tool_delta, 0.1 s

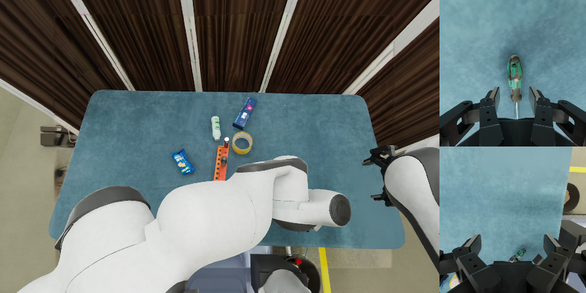R 420 549 102, 0 100 0, 1 0 -100, 85. L 219 787 71, -16 97 16, -70 0 -72, 40. Camera 848, 0 94 34, 100 0 0

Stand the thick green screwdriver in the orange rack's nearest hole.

R500500500500500500500 L493500498499497496499
